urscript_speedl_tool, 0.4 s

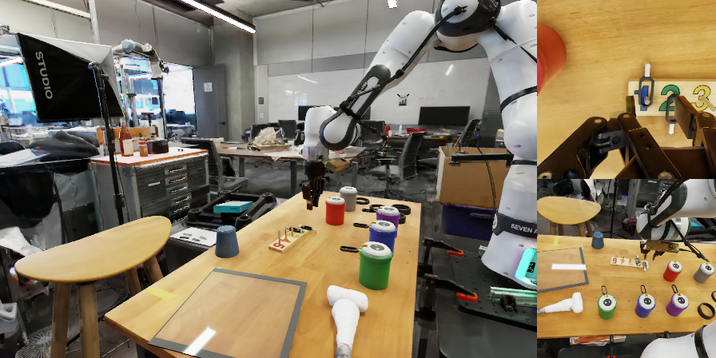R 156 320 937, -3 100 1, -58 -1 -82, 37. Camera 426, 0 23 97, 100 1 0

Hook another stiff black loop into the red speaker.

speedl(in_tool([-0.014, 0.008, 0.010, 0.00, 0.00, 0.01]), a=5)
rq_move(142)
